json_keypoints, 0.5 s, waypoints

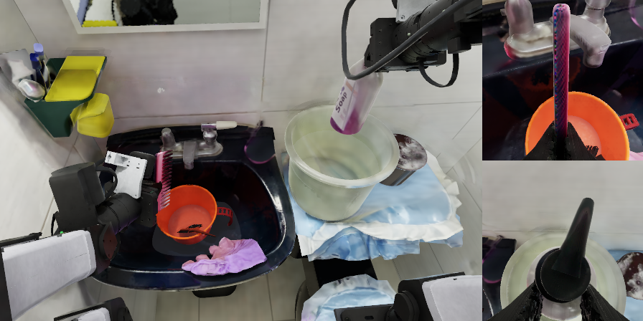R 360 -213 393, 68 0 -73, -1 -100 0, 28. L 285 195 160, 76 -38 -53, -40 -91 9, 6. Camera -52 52 667, 61 -6 -79, -8 -100 1
{"right": {"points": [278.8, -212.7, 481.1, 360.3, -188.9, 393.0, 360.0, -237.0, 392.9]}, "left": {"points": [193.9, 241.1, 223.9, 279.6, 183.5, 161.3, 289.9, 207.2, 159.1]}}

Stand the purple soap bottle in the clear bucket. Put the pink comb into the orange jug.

{"right": {"points": [283.4, -212.7, 463.9, 369.0, -202.5, 379.8, 368.9, -222.5, 379.7]}, "left": {"points": [202.1, 242.5, 212.4, 294.2, 187.3, 158.0, 302.6, 205.4, 157.6]}}
